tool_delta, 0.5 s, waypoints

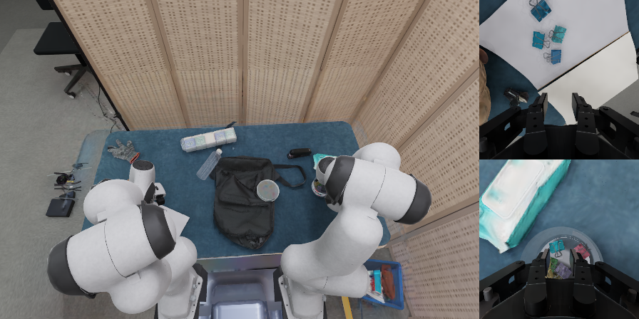R 418 1105 523, 29 93 23, 40 10 -91, 28. L -426 1052 319, -27 90 -33, 54 -14 -83, 34. Camera 1160, 0 86 51, 100 0 0

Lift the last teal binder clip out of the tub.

R503496529504503470499 L500500500
